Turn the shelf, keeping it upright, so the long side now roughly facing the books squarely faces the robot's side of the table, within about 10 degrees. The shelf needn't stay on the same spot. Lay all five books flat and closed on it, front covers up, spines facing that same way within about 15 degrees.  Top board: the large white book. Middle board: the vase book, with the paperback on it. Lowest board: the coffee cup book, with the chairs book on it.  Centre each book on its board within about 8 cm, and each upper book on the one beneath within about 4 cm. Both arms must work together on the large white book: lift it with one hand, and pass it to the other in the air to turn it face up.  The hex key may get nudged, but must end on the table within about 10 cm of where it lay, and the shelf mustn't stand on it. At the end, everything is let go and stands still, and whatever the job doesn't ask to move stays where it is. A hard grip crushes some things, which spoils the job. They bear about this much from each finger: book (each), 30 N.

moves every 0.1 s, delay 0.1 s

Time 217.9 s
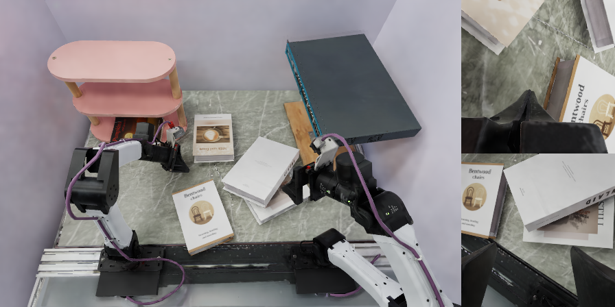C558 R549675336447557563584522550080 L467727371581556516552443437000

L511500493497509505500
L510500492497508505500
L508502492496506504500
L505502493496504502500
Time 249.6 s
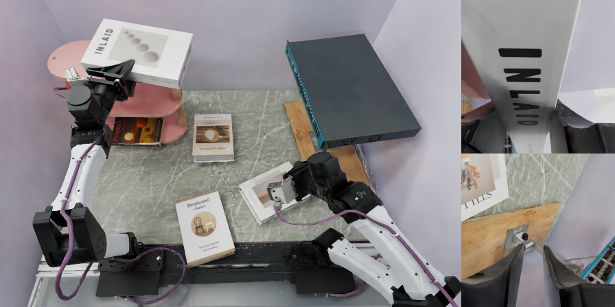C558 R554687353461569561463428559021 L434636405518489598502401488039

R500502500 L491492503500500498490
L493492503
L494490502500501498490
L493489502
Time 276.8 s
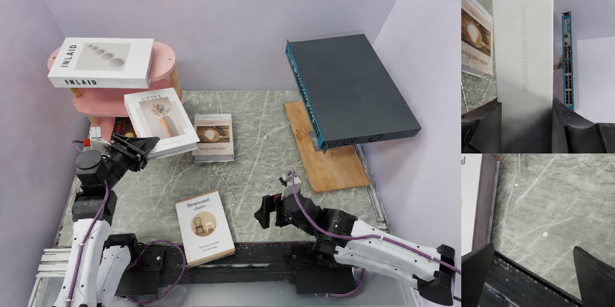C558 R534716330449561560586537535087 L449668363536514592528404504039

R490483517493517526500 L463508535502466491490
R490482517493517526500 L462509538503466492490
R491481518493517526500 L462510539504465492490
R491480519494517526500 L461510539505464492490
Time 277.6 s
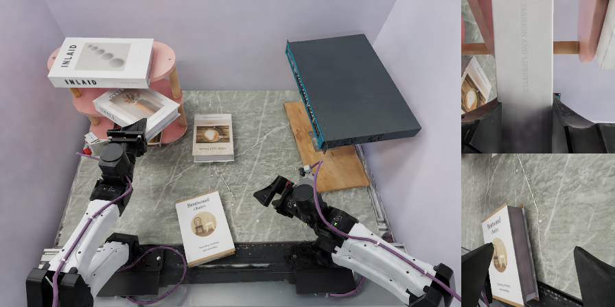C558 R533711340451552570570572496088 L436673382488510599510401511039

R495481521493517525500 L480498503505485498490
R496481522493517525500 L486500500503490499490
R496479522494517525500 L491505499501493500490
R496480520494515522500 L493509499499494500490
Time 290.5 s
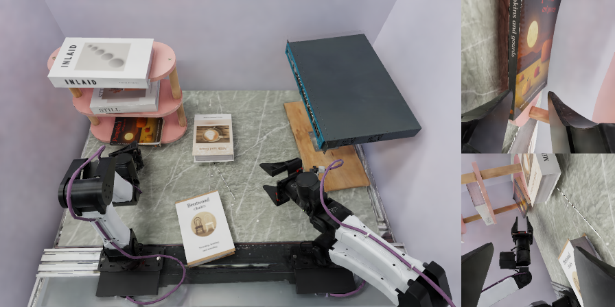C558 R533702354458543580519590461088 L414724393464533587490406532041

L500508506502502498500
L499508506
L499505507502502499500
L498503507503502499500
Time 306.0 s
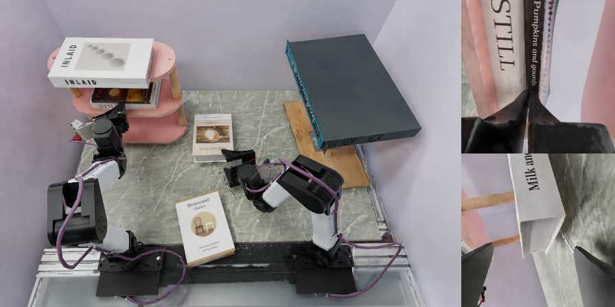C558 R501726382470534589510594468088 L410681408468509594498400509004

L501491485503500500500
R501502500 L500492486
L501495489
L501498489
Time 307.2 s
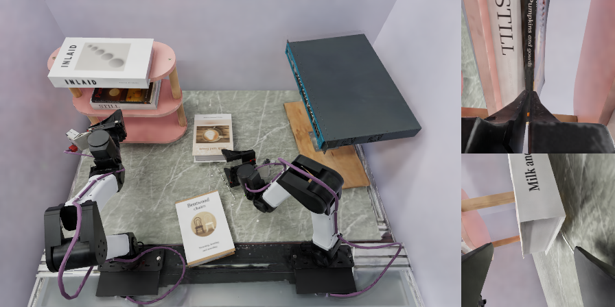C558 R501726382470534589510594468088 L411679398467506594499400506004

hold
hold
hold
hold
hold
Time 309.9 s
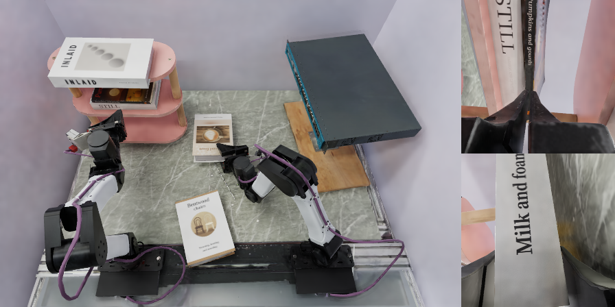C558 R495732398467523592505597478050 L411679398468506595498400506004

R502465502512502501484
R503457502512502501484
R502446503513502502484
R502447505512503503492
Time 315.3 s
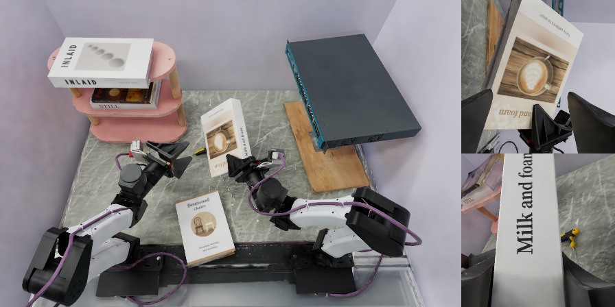C558 R508688364465495593576557531041 L472688367554501584500400502084

R506507502509503468490 L521499488503510500500
R504506502508503470490 L522500488502510500500
R503505502507503474490 L519500489502509500500
R503506502506503477490 L516500491502508500500
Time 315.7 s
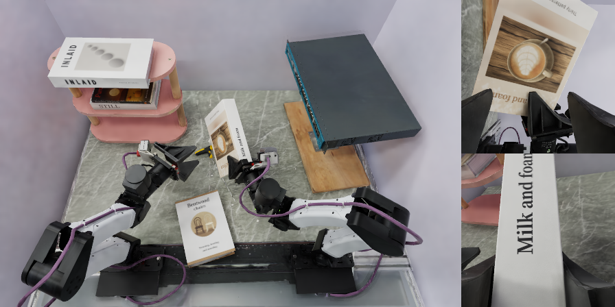C558 R508688364465495594588532535041 L477688364561501579500400501084

R503508503505502479490 L514499492502507500500
R502508503504502481490 L514500493502507500500
R501506502504502483490 L514499493502506500500
R501505502503502484490 L514498493503506500500
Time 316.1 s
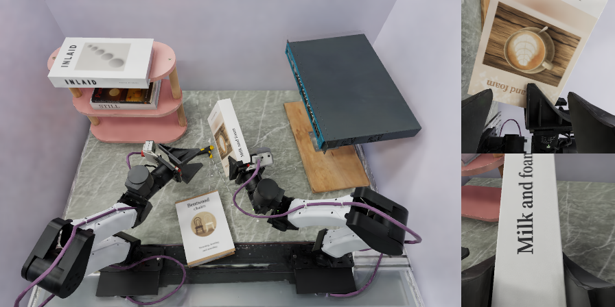C558 R509688365465496594593515535041 L480689362565501576500400502084

R501506501503501486490 L512498494503505500500
R501506502509503468490 L509497496503504500500
R501507502515504450490 L506497497502503500500
R500506502521504434490 L505497498502503500500
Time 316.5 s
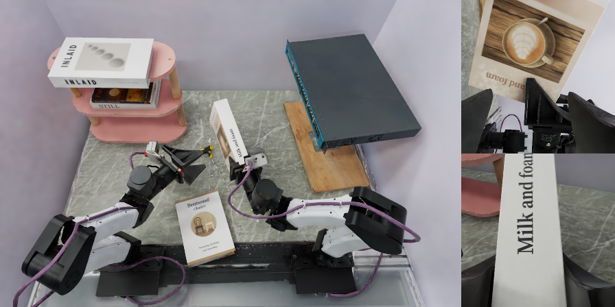C558 R509688365466496594594497534041 L482689361567501574500400501084

R503503502525505426490 L505497498502503500500
R506500503527505423490 L505497498502502500500
R506497503529506422490 L504497499
R505495503529506422490 L503497500
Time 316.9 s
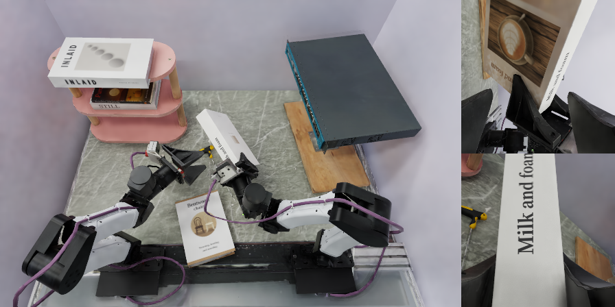C558 R508691364464498593570433525041 L483689360568501573500400501084

R504494503529505422490 L501497501
R504492502522504443490 L501497501
R503491502515503465490 L501497501
R503493501508502482490 L501497501
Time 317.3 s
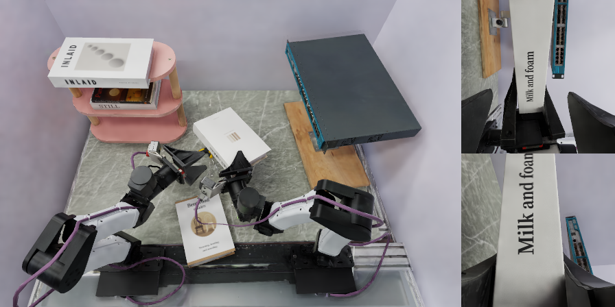C558 R509691365465498594513401503041 L483689360569500572500400501084

R503497500504502491490 L500498502
R502501500502501494490 L500498502
R502502501501501497490 L500498502
R501503500 L499498501
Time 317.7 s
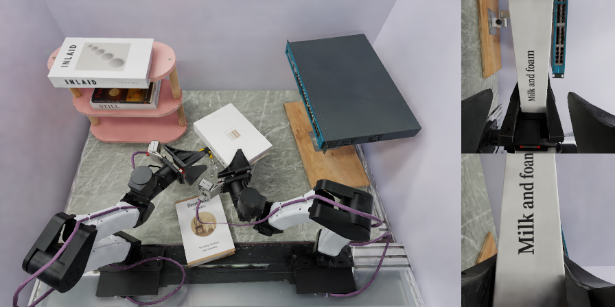C558 R509688365466497594503400498041 L484688360569500572500400500084

R501504500
R501504500
R501503500
R501502500
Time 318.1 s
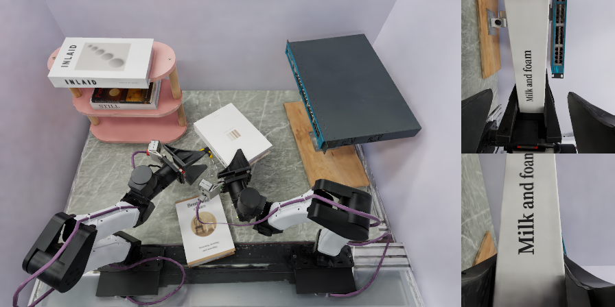C558 R509689365466497594502400497041 L484688360569500572500400500084

R501502500
R501502500
R501502500
R501502500 L506497505502500499500
R501502500 L512493510503500498500
L518493516503500498500
L520495518
L517497518501498499500
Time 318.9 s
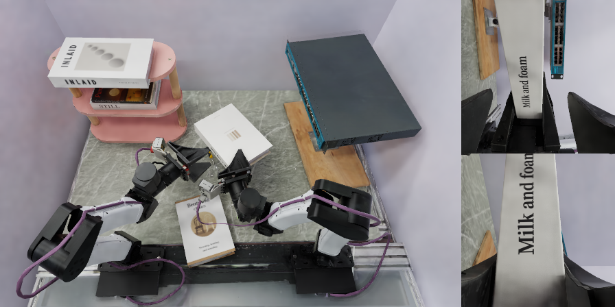C558 R509689365466497594502400497041 L487687363570499571499400499084

L514499517
L513500516
L512501516
L509502511
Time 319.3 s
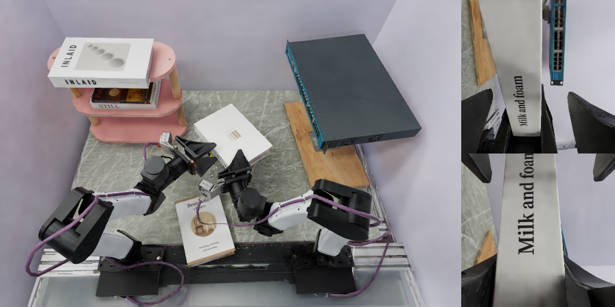C558 R509689365466497594502400498041 L492687368570499571499400499084

L508501510
L507500510500499500500
L508500510
L506501508
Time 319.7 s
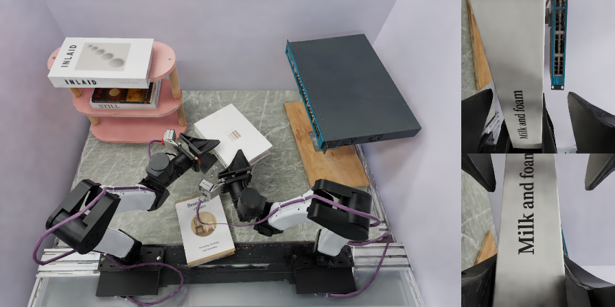C558 R509689365466497594502400498041 L495687371570498572499400498084

L506505506
L507508506
L508508508
L508506509
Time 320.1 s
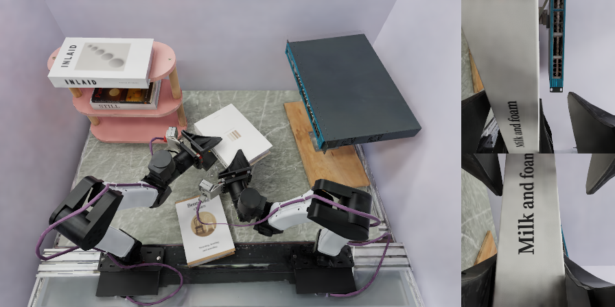C558 R509689365466497594502400498041 L496687372570498571499400498084

L505505507
L503504504
L502504502
L502504502
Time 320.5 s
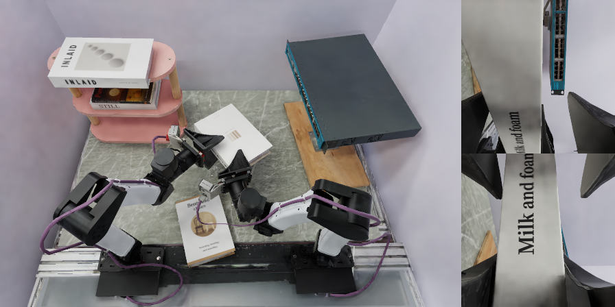C558 R509689365466497594502400498041 L497687374570499571499400499084

L502504502
L502504501
L502503501
hold
hold
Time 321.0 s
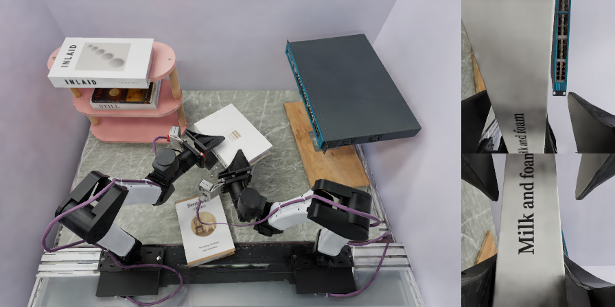C558 R509689365466497594502400498041 L498688374570499572500400500084

hold
hold
hold
hold
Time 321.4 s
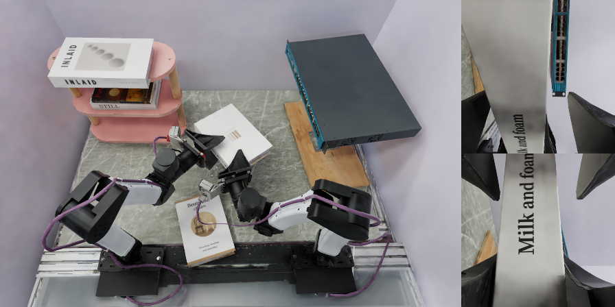C558 R509689365466497594502400498041 L498688374569499572499400499084

hold
L500501500499500500492
L500500500500500500492
L500501500499500500484
L500501500500500500484
L500501500499500500484
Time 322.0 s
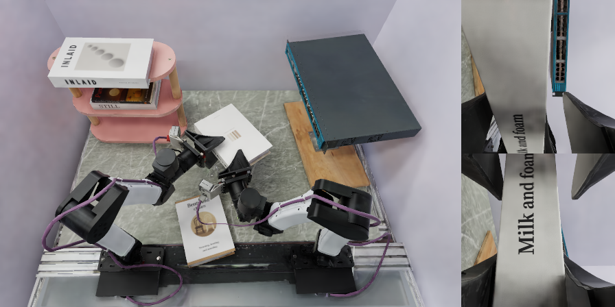C558 R509689365466497594502400498041 L498688374569499572499400499070

L500500500500500500484
L500500500500500500484
L500500500500500500484
L500499500500500500484
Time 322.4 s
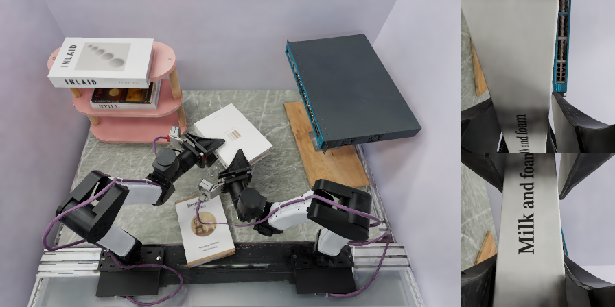C558 R509689365466497594503400497041 L498689374569500572500400500047

L500497500500500500484
L500496499501500499484
L500497500501500499484
L500497499501500499492
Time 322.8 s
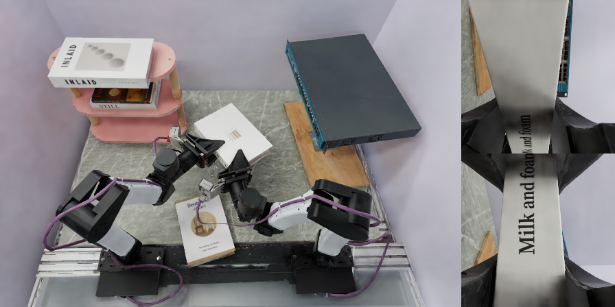C558 R509689365466496594503400497040 L498689374569500572500400500041

L500497499501500499492
L500497499501500499492
L500497499
R500501500500500499535 L500497499
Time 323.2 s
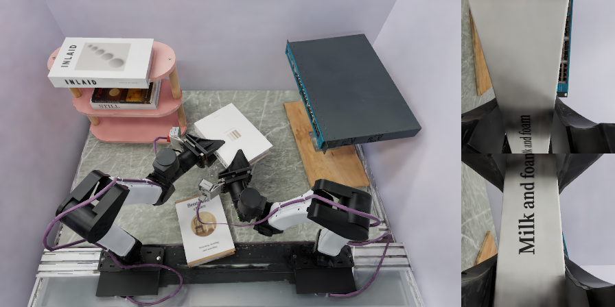C558 R509689365466496594503400497040 L498689374569500572500400500041

R500501500500500499535 L500497500
R500501500500500499529 L499497500
L499498500
hold
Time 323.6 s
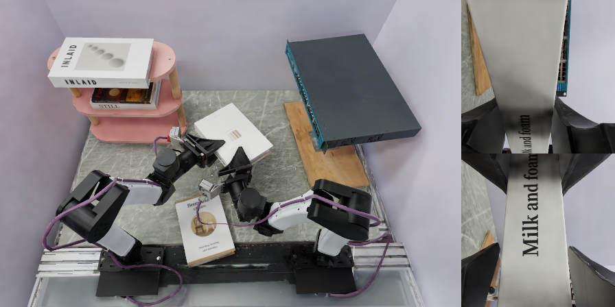C558 R509689365466497594502400498074 L498688374569499572500400499041

hold
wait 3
R505500486
R510501472
R510500472
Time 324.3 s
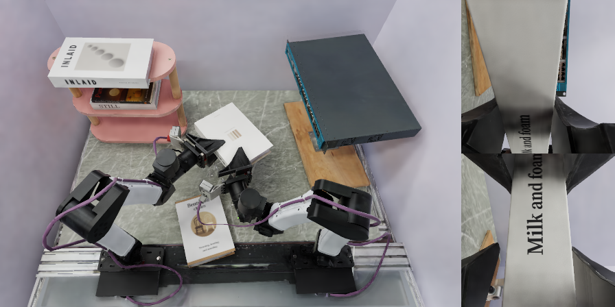C558 R510691364466498594500400498074 L498688374569499572499400499041

R514493467500502504500
R518490467501504506500
R518492472500504505500
R518493469500504505500
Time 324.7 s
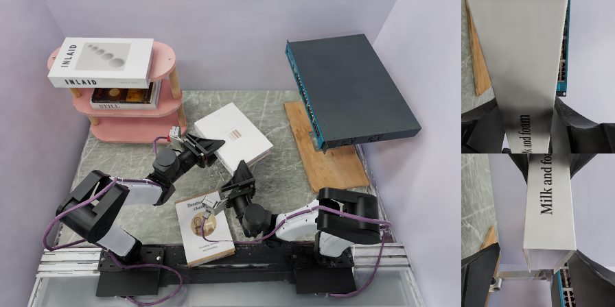C558 R512692353462499593498400498074 L498688374569499572500400499041

R521493468500505505500
R519495474500505504500
R517498485494505510500
R518500501488507516500
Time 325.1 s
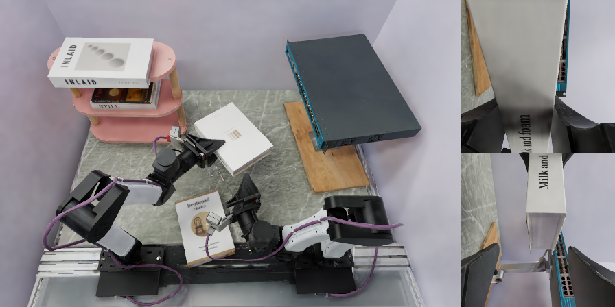C558 R514691343461499592499400498074 L498688374569499572499400499041

R520504507483507520494 L499500500515499517490
R519508507480505522494 L499500500531499533490
R515513506478504520492 L500500500545498547490
R512517505477503519500 L500501502552498556490
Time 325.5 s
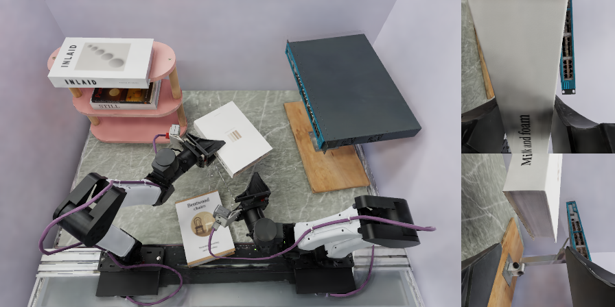C558 R520691344465505594517402511069 L498687374569498572513402485041

R510517504476502517495 L502505503555497560490
R510518503475502517500 L502507504556497563490
R511516501474502517495 L500509505557496564490
R512515499474502517500 L499508506558496565490
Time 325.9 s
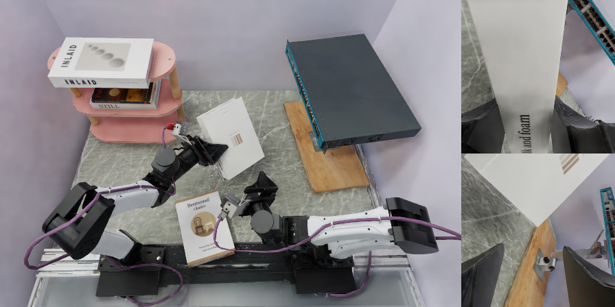C558 R524694345465518592534411530063 L498686373570497572555439443041

R512513497474502517494 L497505507559496564490
R512512496474502517500 L497502507560496564490
R511511495474502518495 L496499508560496563490
R510509494474503518500 L496499507560496563490
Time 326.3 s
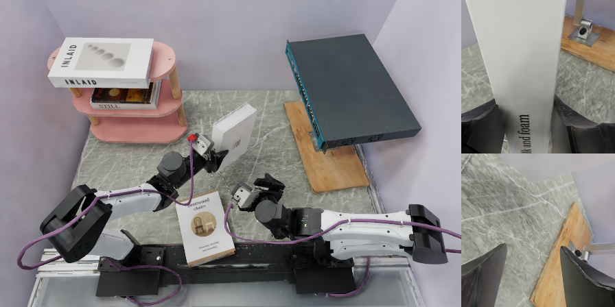C558 R528697346463534587547426549057 L499688373570499571571512430041

R509507493475503518495 L496499507557496560490
R507505492477502516500 L496501506553496556490
R505503492480502514500 L497506505545496548490
R504502492481502514500 L498509504541496546490
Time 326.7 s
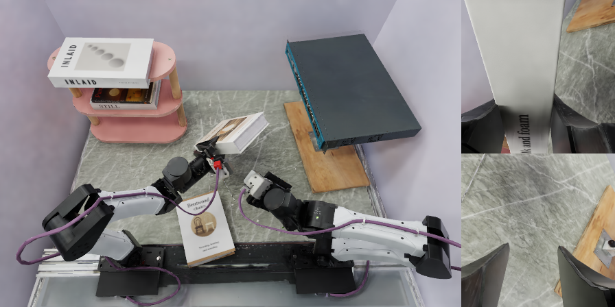C558 R532700345461547579559446561053 L499686374570498572548576456041

R503500493482502514500 L499507503540497544490
R503498493483502514500 L500504502540498543490
R500495494488501511500 L500504500530498532490
R497493495492500508500 L501504499519499521490
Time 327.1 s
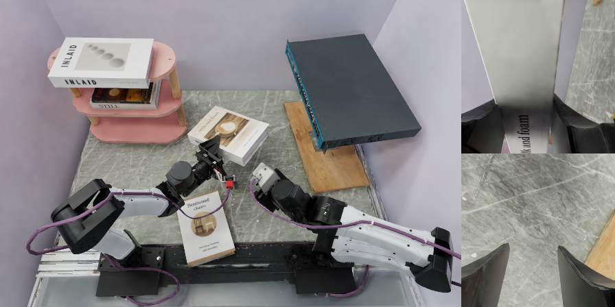C558 R535702344458555572565463566053 L498687375569499573514598488041

R495493496496500506500 L502504499510500512490
R496492499498501505500 L502504499505500507490
R497491501499501504500 L502507499503500505490
R498490501500501504500 L502508499502500504490
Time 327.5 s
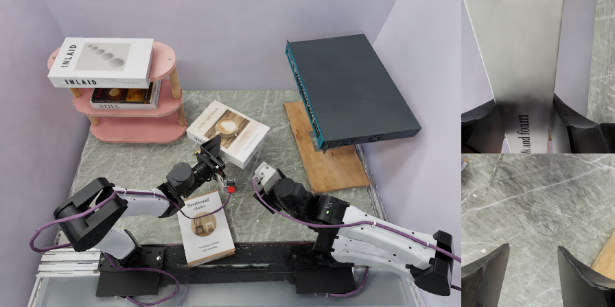C558 R534703342456558569565468569053 L498686374568498573503600500041

R498491502500502503500 L502508499501500503490
R499493501 L502508499
R500496501 L501504500
hold
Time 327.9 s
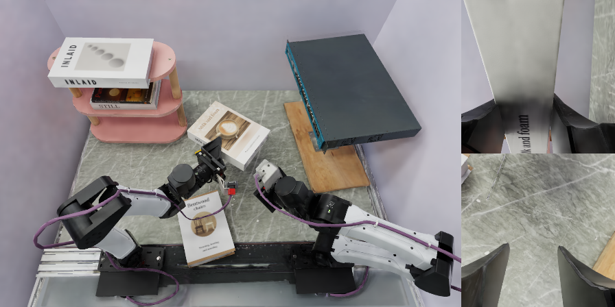C558 R534700342454557569567471568053 L498688374569499573500600502041

hold
hold
R503501500496501502500 L487506493496497501490
R505502498492501505500 L475511486494493502490
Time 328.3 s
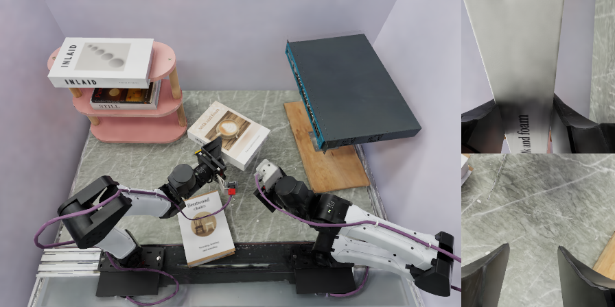C558 R534700342455557569567471568053 L498688374568499573500600502041

R506503497488502508500 L464514480491490503490
R503502494490500508500 L470507483493492502490
R501502491489499509500 L467508486492491501490
R500502490487498510500 L464516487490490503490
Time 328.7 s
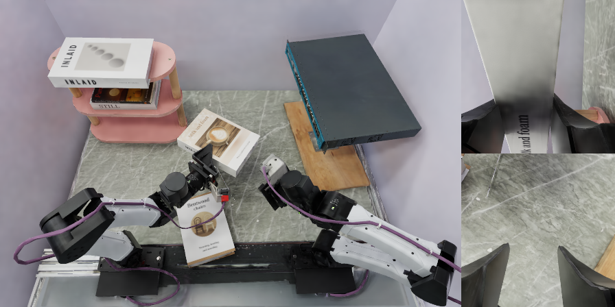C558 R537701343455560566572480567053 L490690369563503577497600498041

R502503491485499510500 L458525483487488504490
R501502492488499509500 L467520486488490503490
R499503489488497509500 L465521491489489503490
R499503488487497510500 L461525495488488504490
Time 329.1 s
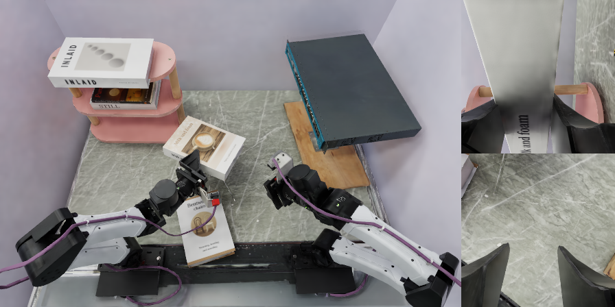C558 R539701342452563561575494566053 L480692364556509582496600492041

R501503489485498511500 L453530495487487505490
R499502489488498509500 L461525496489489503490
R497501488488497510500 L460522502491489503490
R497501487487497510500 L460524507490489504490
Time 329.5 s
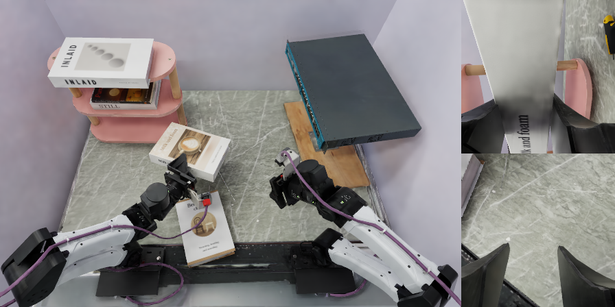C558 R541702341449566555578507563053 L469696363547515587496599486041

R499501487486498512500 L453525510490488504490
R500500490488498510500 L465519507492492502490
R498500488488497510500 L470517507493496501490
R497500487487496511500 L471517510493497502490
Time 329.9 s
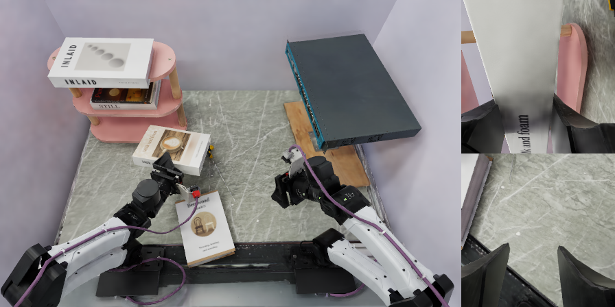C558 R543703340445568549578520559053 L454700366533520592496598480041

R498500487487497512500 L466516514494497502490
R498500488489497510500 L473513511495498502490
R495501488492495507500 L478514512495501502490
R493500490495494505500 L479511515497501501490
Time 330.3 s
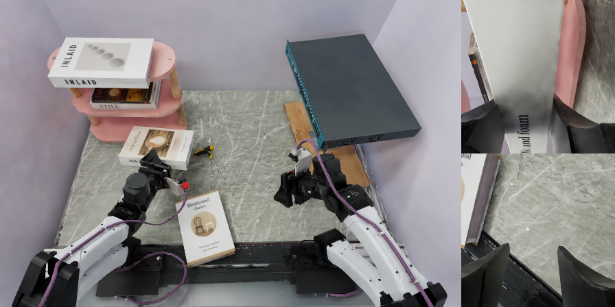C558 R544703339441567545578532554053 L442703371523525594497597475041

R493500492497494503500 L473510520498500500490
R495500495498495503500 L478503517
R496500496498496502500 L482497520503502499490
R497500497499497502500 L483491525505502499490
